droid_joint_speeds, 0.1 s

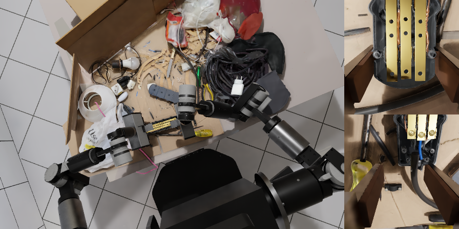R joints 159 -109 -127 -78 43 137 -19, 363 -46 76, 0 0 -100, 99 -10 0, 36. L joints -138 -83 160 -114 -55 95 4, 394 102 33, -4 -35 -94, -100 10 1, 44. Camera 318 20 1419, 7 -2 -100, -38 -92 0

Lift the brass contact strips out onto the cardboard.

[-0.01, -0.09, 0.08, 0.27, -0.05, -0.60, -0.13, 0.54, 0.00, 0.00, 0.00, 0.00, 0.00, 0.00, 0.00, 0.47]
